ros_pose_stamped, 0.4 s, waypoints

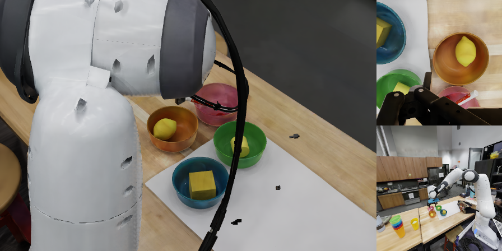R 511 300 172, 0 0 -100, 26 96 0, 88. Camera -161 -266 965, 56 42 -71, 60 -80 0
pose: {position: {x: 0.5106, y: 0.3003, z: 0.1722}, orientation: {x: -0.133, y: -0.991, z: -0.002, w: 0.000}}
gripper: {position: 0.0884}

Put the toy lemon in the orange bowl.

pose: {position: {x: 0.5076, y: 0.2990, z: 0.1732}, orientation: {x: -0.133, y: -0.991, z: 0.000, w: 0.003}}
